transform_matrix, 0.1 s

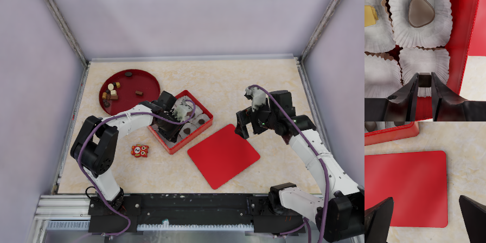R 266 -197 167, 53 46 -71, 54 -83 -14, 88. L 271 84 45, 9 -42 -90, -76 -61 21, 17. Camera -158 16 959, 49 3 -87, 1 -100 -3
right matrix: 0.656 0.535 0.533 0.266 0.302 -0.832 0.465 -0.197 0.692 -0.144 -0.707 0.167; gripper: 0.088
left matrix: 0.640 -0.763 0.091 0.271 -0.668 -0.611 -0.425 0.084 0.380 0.211 -0.901 0.045; gripper: 0.017

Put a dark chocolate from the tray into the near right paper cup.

right matrix: 0.656 0.536 0.531 0.265 0.303 -0.832 0.466 -0.197 0.692 -0.144 -0.708 0.167; gripper: 0.089
left matrix: 0.647 -0.759 0.071 0.269 -0.674 -0.613 -0.412 0.085 0.356 0.219 -0.909 0.036; gripper: 0.010
